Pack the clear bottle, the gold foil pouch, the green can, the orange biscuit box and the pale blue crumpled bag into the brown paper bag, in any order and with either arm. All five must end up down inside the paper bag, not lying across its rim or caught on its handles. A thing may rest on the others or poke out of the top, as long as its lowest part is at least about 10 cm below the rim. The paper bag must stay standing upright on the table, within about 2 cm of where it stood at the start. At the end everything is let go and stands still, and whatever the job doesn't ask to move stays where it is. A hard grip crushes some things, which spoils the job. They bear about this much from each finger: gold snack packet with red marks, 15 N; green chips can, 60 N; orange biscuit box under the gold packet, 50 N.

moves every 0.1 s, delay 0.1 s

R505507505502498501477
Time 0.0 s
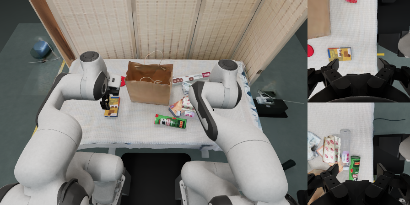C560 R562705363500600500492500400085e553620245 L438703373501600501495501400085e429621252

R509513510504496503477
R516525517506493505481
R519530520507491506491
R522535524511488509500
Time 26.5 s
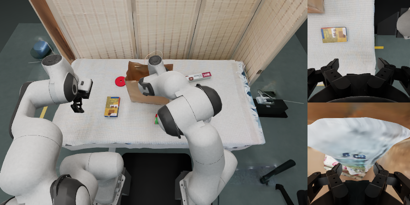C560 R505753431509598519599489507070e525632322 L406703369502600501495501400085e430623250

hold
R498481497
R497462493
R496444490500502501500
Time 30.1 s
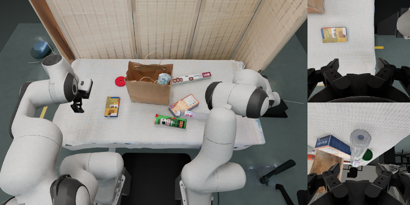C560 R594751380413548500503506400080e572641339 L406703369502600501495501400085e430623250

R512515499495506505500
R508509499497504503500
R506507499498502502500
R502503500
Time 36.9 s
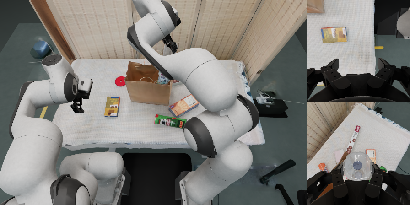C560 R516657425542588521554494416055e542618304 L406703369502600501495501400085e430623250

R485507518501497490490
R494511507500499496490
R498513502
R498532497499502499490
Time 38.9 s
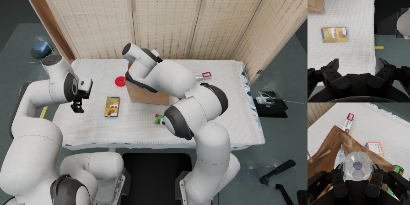C560 R513721426559580511541482410055e530629320 L406703369502600501495501400085e430623250

hold
R499502500
R499502500
R499502500
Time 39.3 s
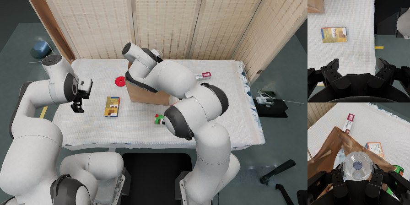C560 R513720427559580511541483410055e530628320 L406703369502600501495501400085e430623250

hold
hold
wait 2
R499500500500501500514
R499500500500501500513
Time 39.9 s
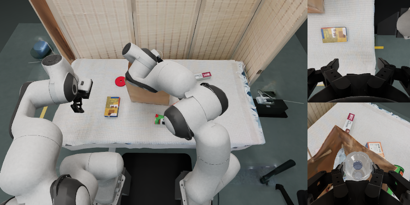C560 R513721427559580511541483411055e530629320 L406703369502600501495501400085e430623250

R500499500500500500513
R500499499500500500506
hold
hold
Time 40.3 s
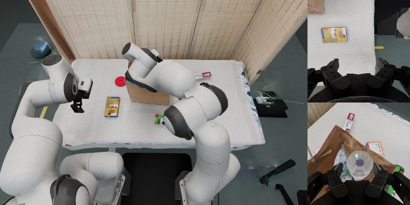C560 R512720427559580511541483410068e530629320 L406703369502600501495501400085e430623250

R495479497
R490458496
R500458485499503508517
R515477475498506516517
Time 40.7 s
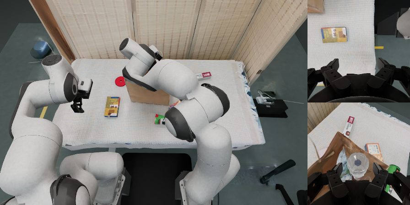C560 R510710425557581511540484410070e532626317 L406703369502600501495501400085e430623250

R534500467498507523513
R536505464499507526500
R534508459498508527500
R535510459498508528500
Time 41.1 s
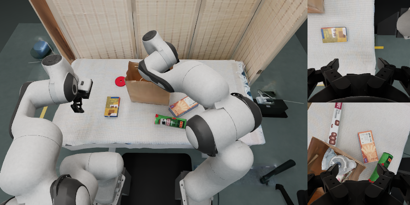C560 R521707411530595504533493406085e547617301 L406703369502600501495501400085e430623250

R536512461499509528500
R536513460499509528500
R531520462499508528500
R527525466499508529500
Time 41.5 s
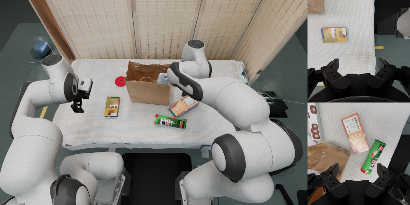C560 R536712394490600500520502402085e561613283 L406703369502600501495501400085e430623250

R525536471499509528500
R522541473499509528500
R518548477500509528500
R517551478500509528500
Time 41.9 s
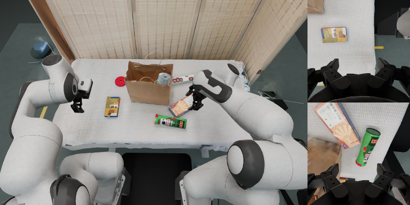C560 R546726381451587502505505400085e569614277 L406703369502600501495501400085e430623250

R518553480499509527500
R518552481499509527500
R516543486500508523500
R514536490501506518500
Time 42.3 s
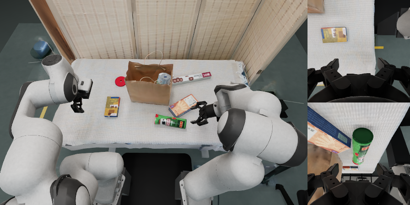C560 R553747371422562510489502401085e566616297 L406703369502600501495501400085e430623250

R508523494500503513500
R508516496500503509500e500521540
R506509498500502506500e507512520
R503506499501501504500
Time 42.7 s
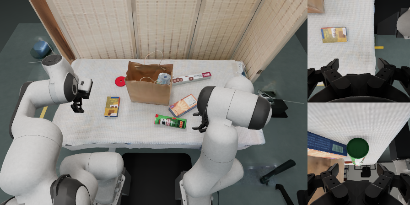C560 R556756367413547514484499401085e558625322 L406703369502600501495501400085e430623250

R502504500
R500503501
hold
hold
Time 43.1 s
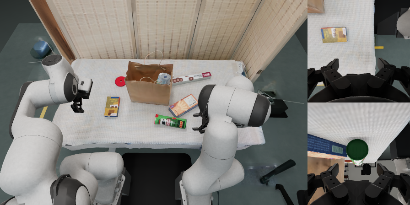C560 R556758367412545514484500401085e560627325 L406703369502600501495501400085e430623250

hold
R490513503
R480526505
R473533504
R476529505
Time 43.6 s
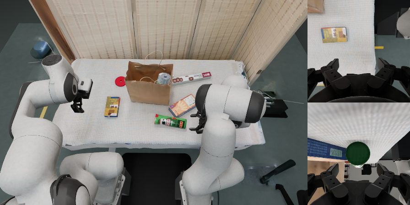C560 R551764368412545515483499401085e558630329 L406703369502600501495501400085e430623250

R483518507
R485515505
R491510501
R497504501
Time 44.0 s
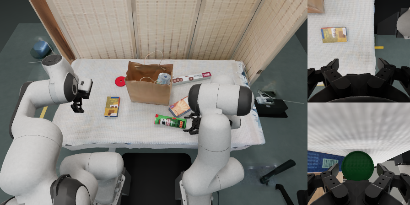C560 R543771369412545515483499401085e554635335 L406703369502600501495501400085e430623250

R502500501500500500460
R501500501500500500460
R499500500500500500460
R499500500500500500460
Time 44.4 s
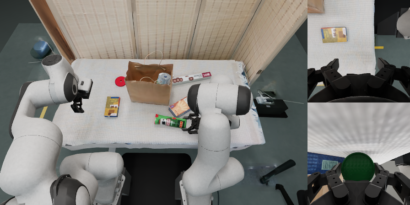C560 R543772370412545515483500401067e553635336 L406703369502600501495501400085e430623250

R500500500500500500460
R500500500500500500460
R499500500500500500460
hold
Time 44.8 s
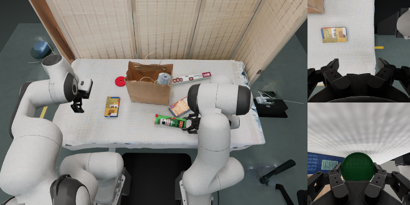C560 R543772370412545515483500401064e553634334 L406703369502600501495501400085e430623250

R499483500
R499466501
R493449507505494495490
R487447511510489490490e515456429
R481457513510488489490
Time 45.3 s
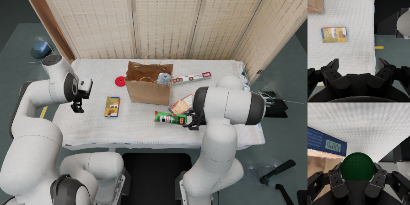C560 R541758372413548513489506401064e556625321 L406703369502600501495501400085e430623250

R484465511509490491490
R492479506506492494490
R494483505504494496490
R496489503503496497490
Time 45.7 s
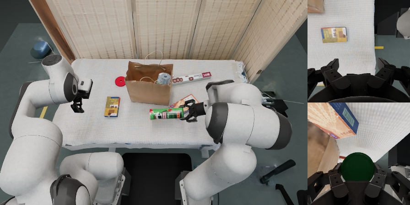C560 R536744376418557507504518402064e560616302 L406703369502600501495501400085e430623250

R498493503502498498490
R499497501
hold
hold
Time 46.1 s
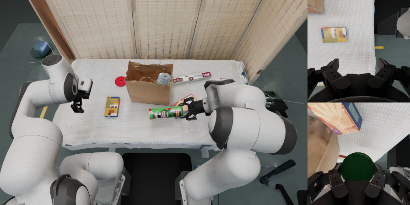C560 R535742377419559506507520402064e562615298 L406703369502600501495501400085e430623250

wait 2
R496492503502497498490
R491485506504495496490
R483473511508492493490
R480469512509490492490
R475459516512487489490
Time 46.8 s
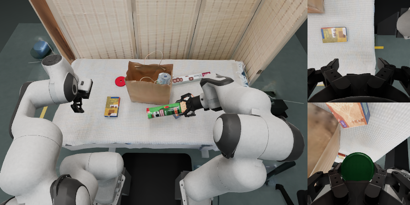C560 R530735380423564504518527406064e564614291 L406703369502600501495501400085e430623250

R472453519514485487490
R468448521515484486490
R469450519514484486490
R471452521514484486490
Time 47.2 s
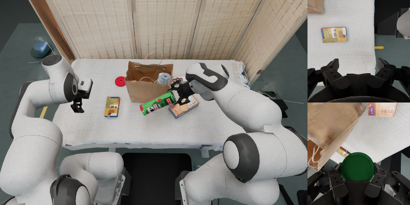C560 R518715388435576502545540420064e567613281 L406703369502600501495501400085e430623250

R470451521515484487490
R470450520515484487490
R471451520514484487490
R471450521514484486490
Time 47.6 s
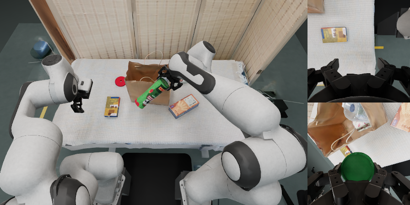C560 R506695397451587507570544444064e565613280 L406703369502600501495501400085e430623250

R470450522514484486490
R469451523514484486490
R470452523514484486490
R471459528514483486490
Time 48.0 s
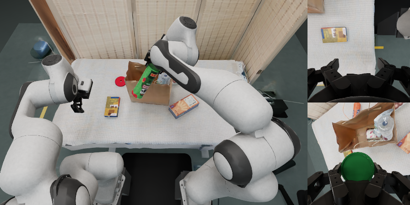C560 R494674406466593516589537473064e559613284 L406703369502600501495501400085e430623250

R471465531515483486490
R472479538514484487490
R472488542514484487490
R475499544513485489490
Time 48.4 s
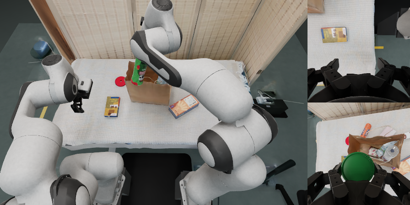C560 R482662419479593530598521502064e550614294 L406703369502600501495501400085e430623250

R477504543513487490490
R486509530509491493490
R490511521506494495490
R496512509502496498490
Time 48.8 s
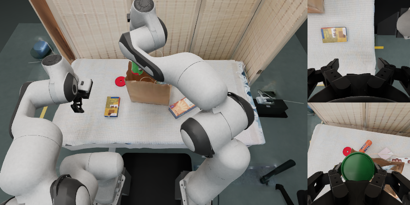C560 R474665435486590541598506521064e541618304 L406703369502600501495501400085e430623250

R498513504
R500528500
R499541501500498502490
R499550501500498502490
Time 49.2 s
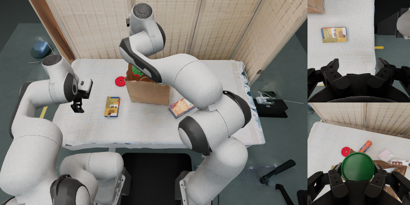C560 R474674436486590541597505523064e540619306 L406703369502600501495501400085e430623250

R500547502500498502490
R500544501500498502490
R499544501500498503490
R499546502
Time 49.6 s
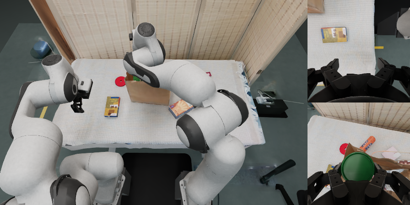C560 R474694436483590540596507525064e538620308 L406703369502600501495501400085e430623250

R499546502500498502490
R498545501500497502490
R499544502500498502490
R499540501e498509516
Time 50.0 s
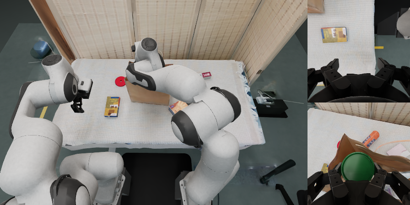C560 R474713437480590539596510528064e535623313 L406703369502600501495501400085e430623250

R498535501500499501490e499509516
R500526501
R500521502
R496517500
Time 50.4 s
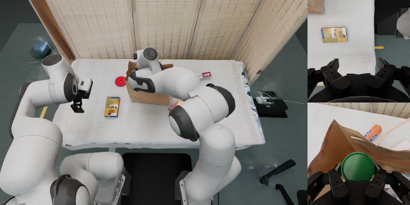C560 R474727437479590538595510528064e534626318 L406703369502600501495501400085e430623250

R498517500
R500509500
R499502500
hold
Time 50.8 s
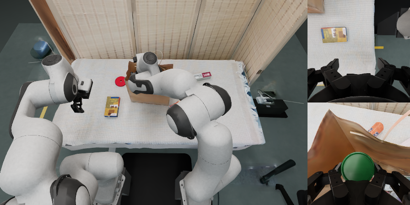C560 R473732437479590538595510528064e532628320 L406703369502600501495501400085e430623250

hold
R500499500500499501514
R500499500500499501512
R500499500500500501512
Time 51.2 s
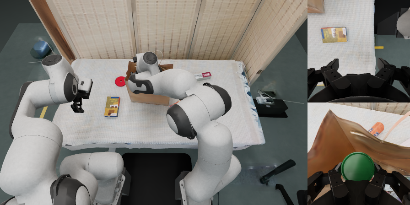C560 R473732437478590538595511529067e532628320 L406703369502600501495501400085e430623250

R500500500500500500506
hold
hold
R503479497
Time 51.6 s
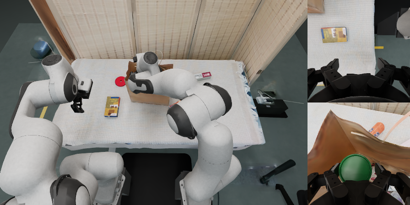C560 R473732437478590538595511529076e533627320 L406703369502600501495501400085e430623250

R505457494
R509441491498501501500
R512443492497503501500
R524459495493507504509
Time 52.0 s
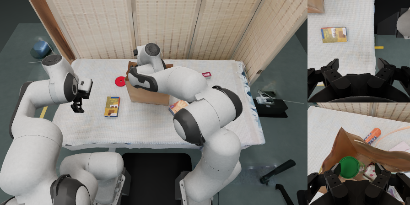C560 R476714435477590538595512528076e538622313 L406703369502600501495501400085e430623250

R533468495490511506509
R547476492486514509506
R551480491485516511500
R555486490483517512500
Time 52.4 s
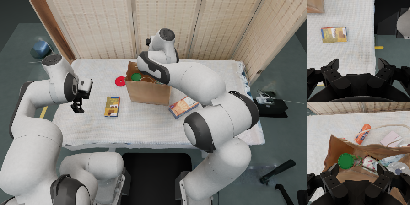C560 R491701432474592529596525507085e545618306 L406703369502600501495501400085e430623250

R557489490483518512500
R553496490482518513500
R550500491483518513500
R546513493483517513500
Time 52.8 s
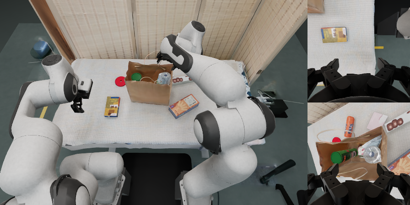C560 R515698428463592514588540473085e552616303 L406703369502600501495501400085e430623250

R543522494483518512500
R538534495483518513500
R536539495484518513500
R534541495483518513500
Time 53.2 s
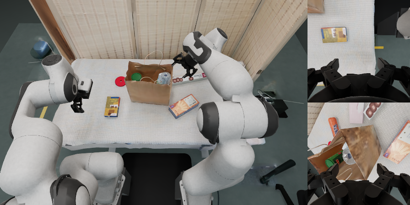C560 R533709425449586504568543441085e555618308 L406703369502600501495501400085e430623250

R535541496483518512500
R534541497483518513500
R535541497484518513500
R535541497484518513500
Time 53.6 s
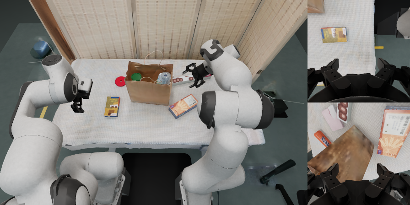C560 R548726422435576500540535415085e559623320 L406703369502600501495501400085e430623250

R535541498484519513500
R535541498483519513500e523526531
R536542498484518513500e527529530
R529533500487515511500
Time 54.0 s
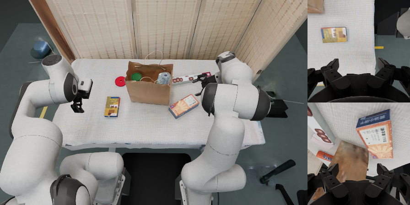C560 R563745419422563504508516402085e566633332 L406703369502600501495501400085e430623250

R522526501490512509500
R513516502492508506500
R511512502494506504500
R508507501497503503500
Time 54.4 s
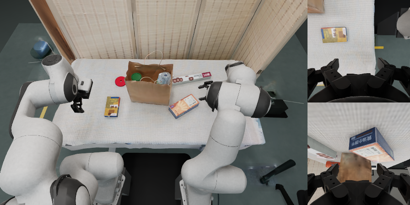C560 R572755418417555509491502400085e573641339 L406703369502600501495501400085e430623250

R504504501499502502500
hold
hold
R499499502
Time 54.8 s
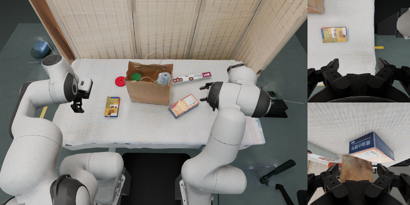C560 R574757418416553510488499401085e575643340 L406703369502600501495501400085e430623250

R499499502
hold
hold
hold
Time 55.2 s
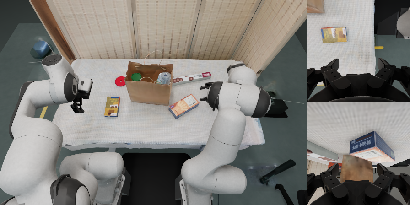C560 R574757419416553510488500401085e575643340 L406703369502600501495501400085e430623250

hold
R494508498
R487515496
R484521495
R485520496
R493516498
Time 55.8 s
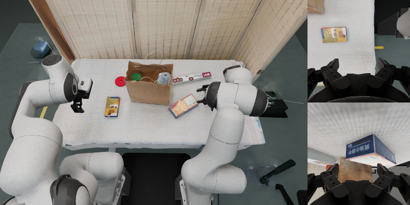C560 R569763417416553509488499401085e573645342 L406703369502600501495501400085e430623250

R497516499
R500512500
R501509500
R503507497
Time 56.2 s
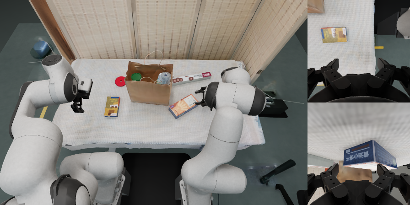C560 R568767417415552510488499401085e573647343 L406703369502600501495501400085e430623250

R505507495
R507507491
R509507488
R511508486
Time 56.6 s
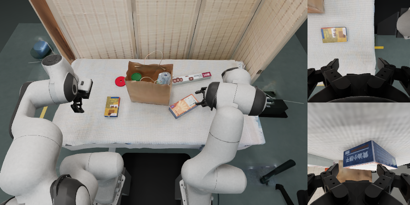C560 R568767416415551510488499401085e574647343 L406703369502600501495501400085e430623250

R511509485
R510511488
R508513490
R505513494
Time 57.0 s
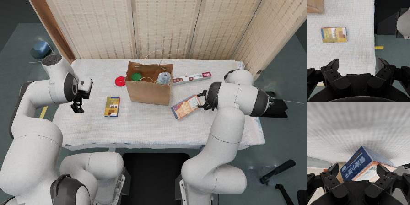C560 R572768411415552510488499401085e575646342 L406703369502600501495501400085e430623250

R504513495
R504509496
R505504495
R511498497
